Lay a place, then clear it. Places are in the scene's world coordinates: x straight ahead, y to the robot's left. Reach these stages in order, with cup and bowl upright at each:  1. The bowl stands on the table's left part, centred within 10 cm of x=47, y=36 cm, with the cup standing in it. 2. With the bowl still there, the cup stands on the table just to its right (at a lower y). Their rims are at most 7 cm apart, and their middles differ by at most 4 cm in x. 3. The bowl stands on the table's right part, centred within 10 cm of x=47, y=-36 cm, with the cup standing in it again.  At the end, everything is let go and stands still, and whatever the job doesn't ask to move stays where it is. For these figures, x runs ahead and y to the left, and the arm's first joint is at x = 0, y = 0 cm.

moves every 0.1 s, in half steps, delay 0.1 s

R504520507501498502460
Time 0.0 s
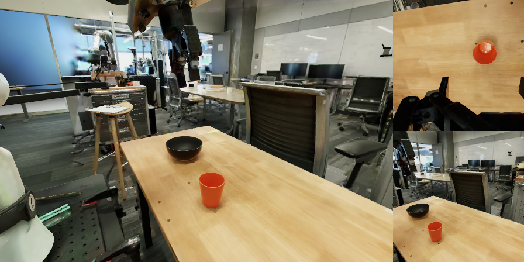C520 R495513361518596481462525589083e384430309

R509540514501496504460
R517572526502494506460
R524598537504492507461
R529624546505490509470
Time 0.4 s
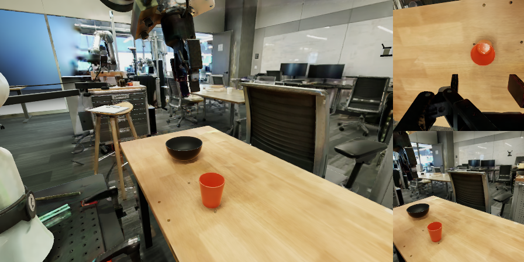C520 R496519363518597482461524589057e387429310

R532640551505490511480
R532650551504488513489
R534656548504488513500
R534656542504488513500
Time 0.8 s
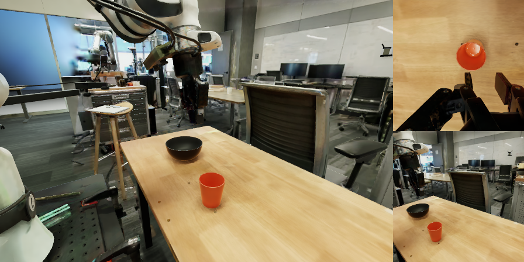C520 R500539369514598485455520587032e400427317

R536656535504486513500
R534640521503488510500
R535624510502490506500
R534594502501494502500
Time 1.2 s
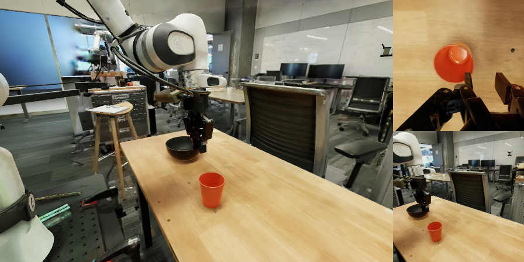C520 R502564374507599488449514585032e419428326

R531572499
R527540498
R523518499
R521502500
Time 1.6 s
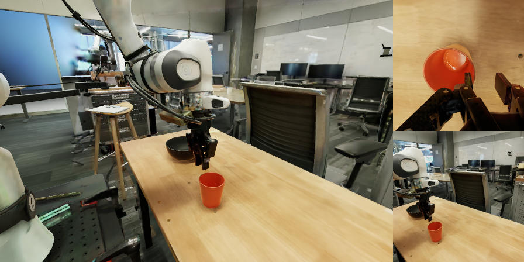C520 R503573374506599489447513584032e428431330

R519496500
R516494499
R516496497
R512498498
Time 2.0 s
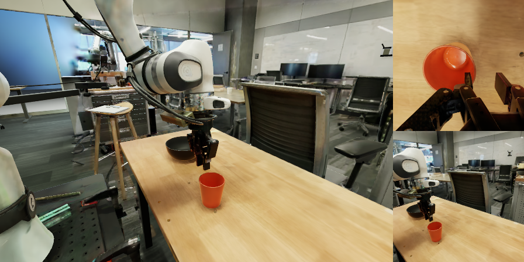C520 R505574374507599489447513584032e429431330

R510500497
R504502499
hold
hold
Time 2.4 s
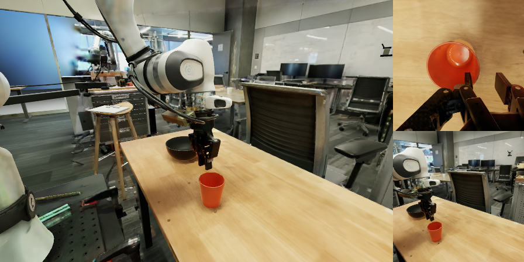C520 R506573374508599488448514584032e429431330

hold
hold
R501516497
R502532493
R501548489
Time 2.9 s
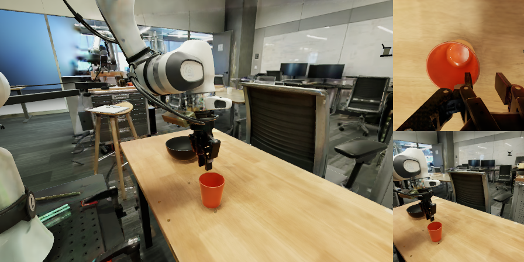C520 R506574374508599489448514584032e430432330

R500558487
R498552488
R497542490
R496524495
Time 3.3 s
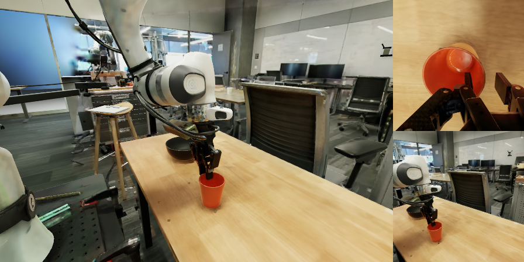C520 R507582372508599488448514584032e435434332

R497510497
hold
hold
hold
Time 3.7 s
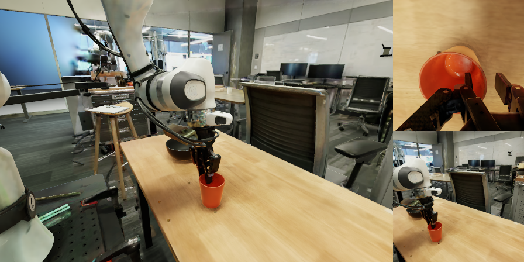C520 R506584372508599489448514584032e437435333

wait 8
R497498499500500500468
R497498499500500500468
R497498499500500500471
R497498499500500500480
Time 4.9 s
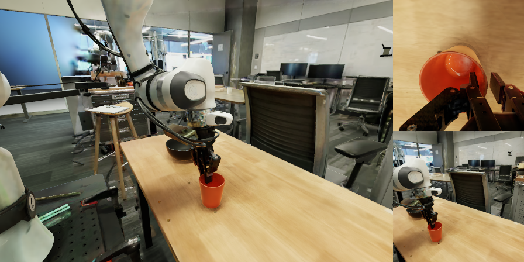C520 R506584372508599489448514584015e437435333

R497498499500500500490
R498498501500500500493
R500498500500500500493
R500498500500500500493
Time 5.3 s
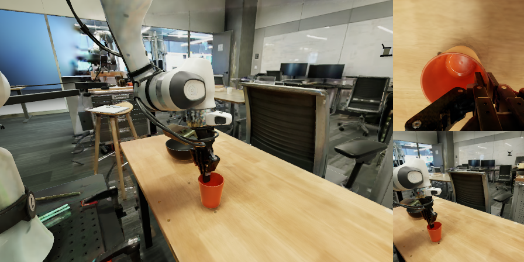C520 R506584372508599489448514584007e437434333

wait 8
R499476503
R499452504
R493418519
R483394533
R468388573
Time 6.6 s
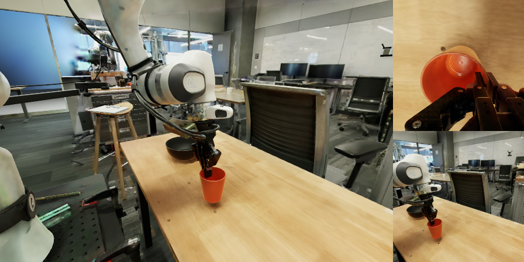C520 R507578373509599489449514585007e433433331

R458390607
R446422642
R438452666
R437482676498502507493
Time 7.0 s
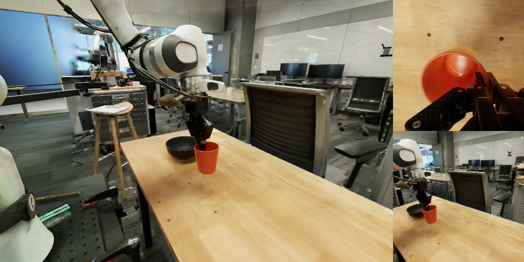C520 R501561390511599489447515584007e423430331

R439502682499502509493
R447516686499502509493
R451524687499504509493
R457528679497504509493
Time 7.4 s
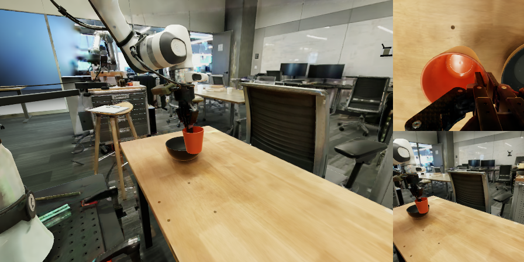C520 R491559413511599490447514584007e425432337

R463526671496502508493
R470526652494502506493
R475524635494502506493
R480522613495502506493
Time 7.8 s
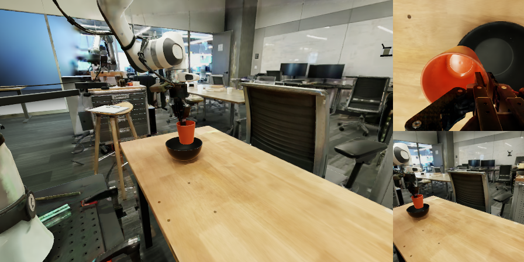C520 R484560436510599491447513584007e431437347

R485520595495502504493
R495518564495502504493
R498516540495502504493
R501516523495502504493
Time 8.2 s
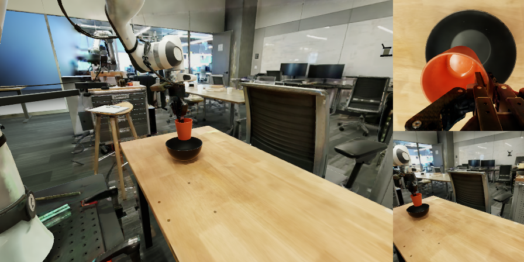C520 R481561447509599491448513584007e434442354

R500514515495500504493
R499514511495500504493
R497512511495500504493
R497512511
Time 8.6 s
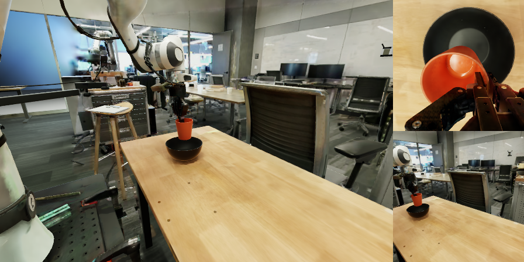C520 R482561448509599490448513584007e435443355

R497510511
R498506507
hold
hold
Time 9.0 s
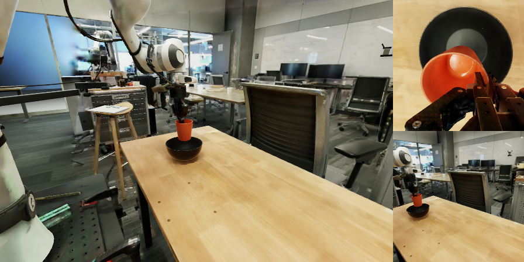C520 R481563450507599488448514584007e437445357

R499496498
R499496496
R499498496
R499498496
R499498496
R499498496
R499498496
R499498496
R500522494
R500546494
R502576493
R505598496
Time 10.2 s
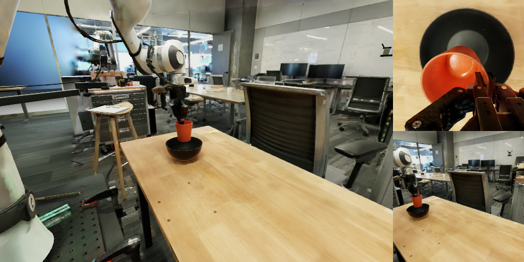C520 R481565449507599487448515584007e437446358

R509602501
R509594503
R509572508
R507552510
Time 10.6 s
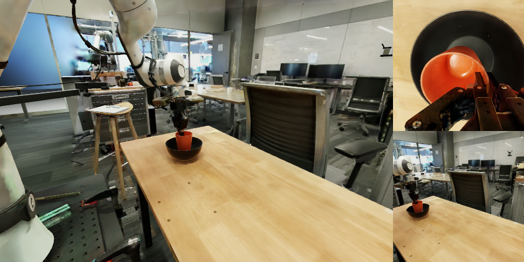C520 R481578447507599486448515584007e441450361

R507530510
R508518512
R508512512
R508510512
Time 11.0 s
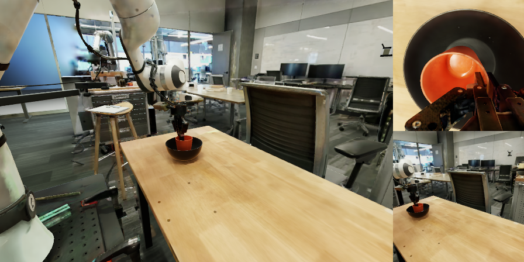C520 R481581447506599486448515584007e442451362

R507510510
R509510510
R507510508
R504510505
R501506502
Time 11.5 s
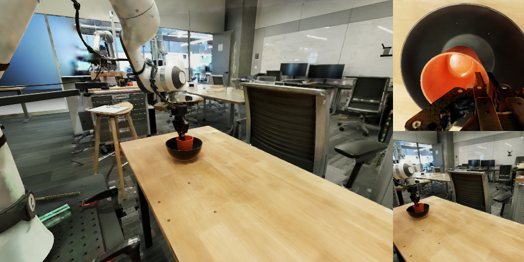C520 R482582448508599488448514584007e442452362

hold
hold
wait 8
R500504500500500500525
R500502500500500500525
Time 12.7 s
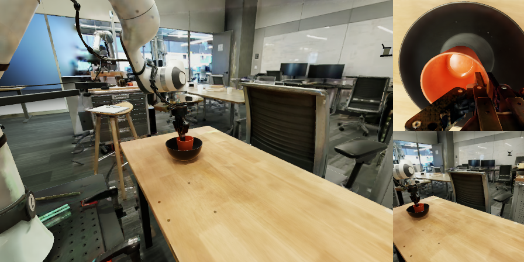C520 R482582449508599488448514584007e442452363

R500502500500500500525
R499498498500500500516
R499494498500500500507
R500490500
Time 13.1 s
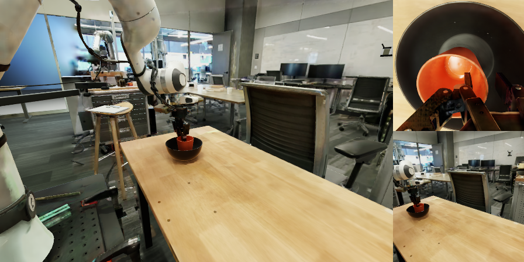C520 R482584449507599489448513584032e442453363

R499490498
R499490498
R499490498
R499492498
R499492498
R499496496
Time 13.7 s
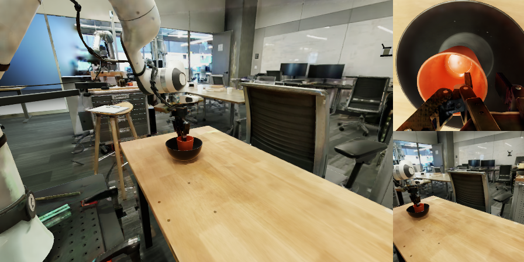C520 R482583449508599489448513584032e442452363

R499498496
R496500495
R497478497
R495456497
R492430500
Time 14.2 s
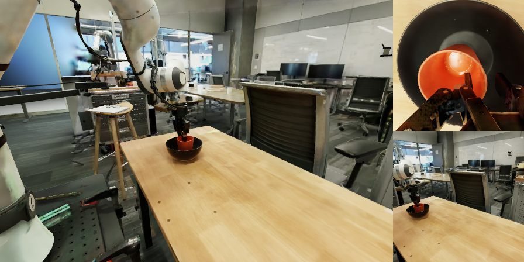C520 R483582449508599489448513584032e441451362

R489410504
R474426525494500502500
R462450545492500500500
R454486560490500501500
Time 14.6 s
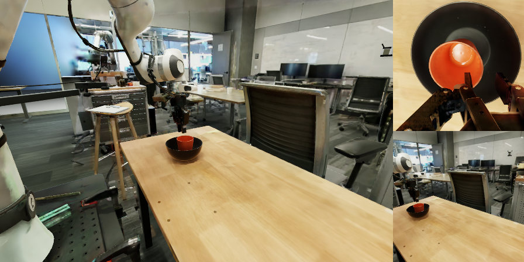C520 R482571450510599488448516584032e438448360

R452514567490502501500
R461532564492502500500
R475540560491502499500
R495536544493502498500
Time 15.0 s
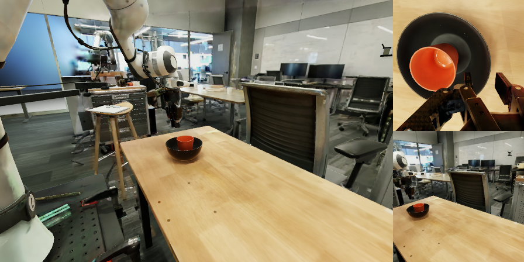C520 R473569458511598485447519583032e436450364

R508526531
R515518521
R517512514
R514510510
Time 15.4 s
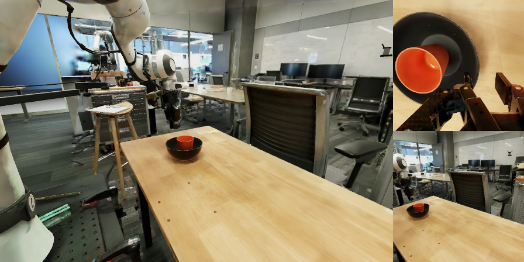C520 R472571461511598483447520583032e436453368

R511512509
R507512510
R504510507
R502506506
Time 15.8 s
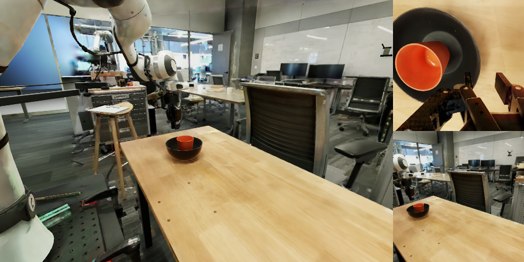C520 R473572462511598482448521583032e437455369

hold
hold
R499496498
R499496496
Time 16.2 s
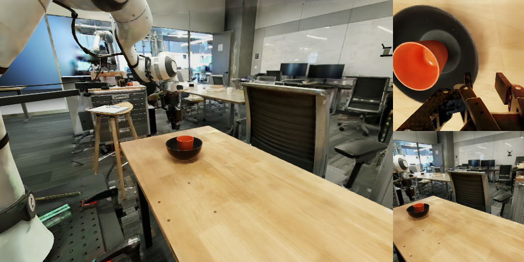C520 R473573463511598482448521583032e437456370

R499498496
R499498496
R499498496
R499498496
R499498496
R499498496
R502514493
R503530491
R506552486
R507572487
R506578494
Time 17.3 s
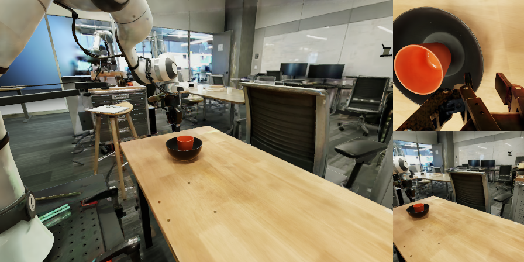C520 R474576460512597480448523582032e438457370

R506576498
R505562503506500500500
R504546505506500500500
R502530508506500500500
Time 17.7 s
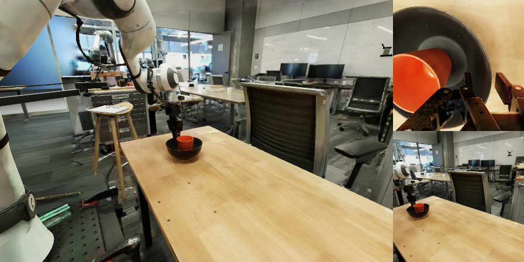C520 R475585458511597479448524582032e439459372

R501518510506500500500
R499512511506500500500
R499510511506500500500
R499510511
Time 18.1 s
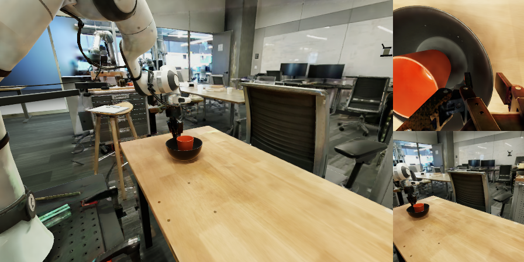C520 R475587458511597480449523583032e440460372

R500510506
R501508504
R501506502
hold
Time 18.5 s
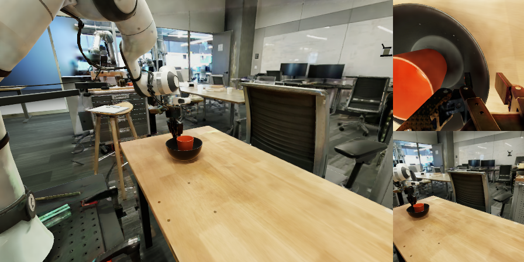C520 R475588459511598482448521583032e440460372

hold
hold
R502498499500500500468
R502498499500500500468
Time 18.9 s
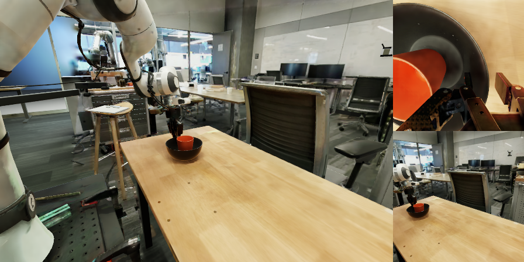C520 R475588459511598482448521583031e440461372

R502498499500500500471
R500498500500500500480
R500498500500500500490
R498498501500500500494
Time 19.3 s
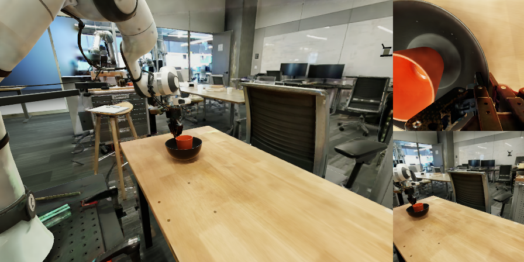C520 R475588459512598482449521583005e440461372

R498498501500500500495
R498498501500500500495
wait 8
R500480500
R498464501
R478442505
R460424506
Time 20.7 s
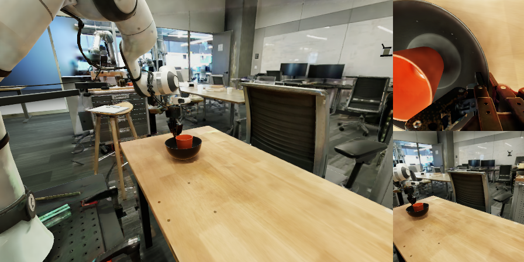C520 R475587460512598483448521583005e440460372

R419442510
R388466512
R377494509494502502495
R382512505492502502495
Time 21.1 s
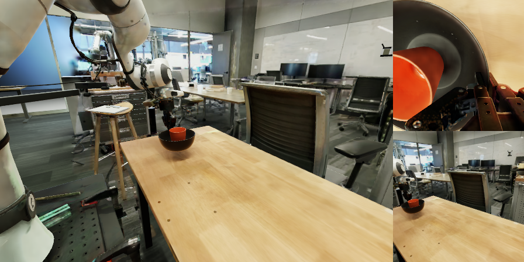C520 R462580465513598485448519583005e435457372

R410516499492502502495
R434514495494502502495
R465510494495502504495
R485506492495502504495
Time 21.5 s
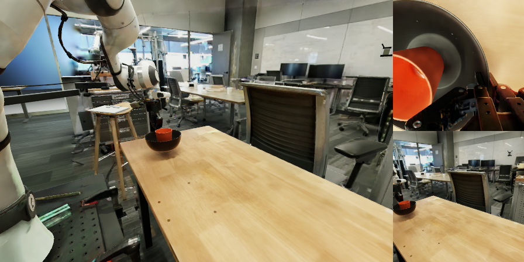C520 R450582467513598484448520583005e431457374

R496504493
R498502492
R498502492
R498502492
R498502492
R497502497
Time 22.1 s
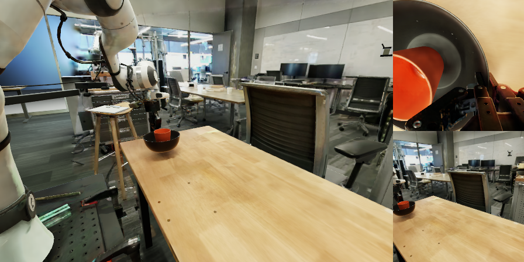C520 R449583466513598483448521583005e431457374

hold
hold
R501500504
R501500504
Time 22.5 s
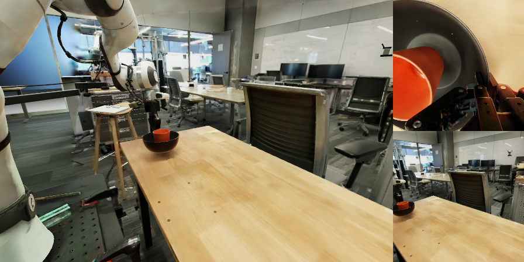C520 R449583465511598482449521583005e431457374

hold
hold
R499516504
R499532509
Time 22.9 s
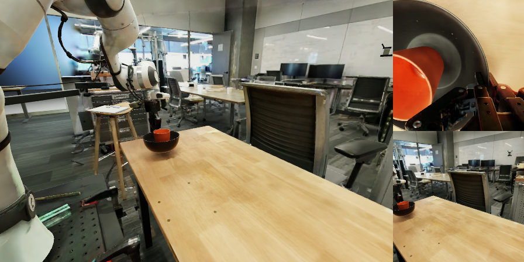C520 R449583466511598482448521583005e431458374

R499538509
R500536513
R502524512
R502512512
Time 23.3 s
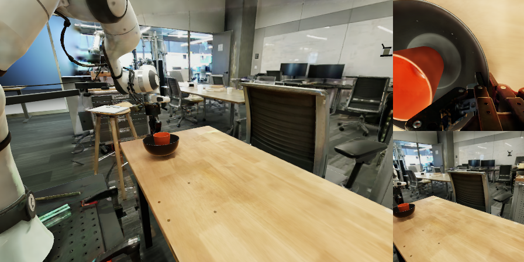C520 R448588465510598480448522583005e432460376

R504504511505500496495
R503500510505500496495
R503500510505500496495
R502502508505500496495
R502502508
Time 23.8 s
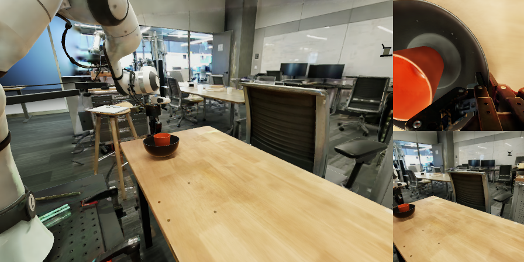C520 R448588466510598480448522583005e432461377

R501502504
hold
hold
R501502496
